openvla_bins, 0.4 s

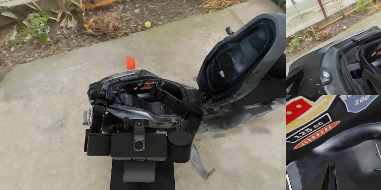R 79 -19 1458, -31 -2 95, 87 39 29, 9. L -256 -19 1164, 2 -66 75, 96 23 18, 99. Camera 2066, -2 -46 -89

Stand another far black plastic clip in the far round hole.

100 112 87 169 109 93 11 128 128 128 128 128 128 253
